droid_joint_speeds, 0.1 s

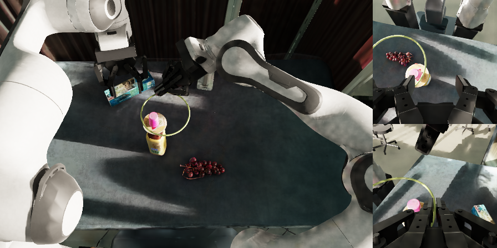R joints -58 65 93 -112 -12 119 -123, 506 52 346, -31 76 -57, 92 39 2, 5. L joints -11 4 4 -96 -11 75 112, 459 138 412, -44 -11 -89, -26 96 1, 62. Camera 21 -37 1142, 43 1 -90, 5 -100 1

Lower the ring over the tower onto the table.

[0.12, -0.01, -0.07, 0.04, -0.01, 0.07, 0.01, 1.00, 0.00, 0.00, 0.00, 0.00, 0.00, 0.00, 0.00, 0.27]
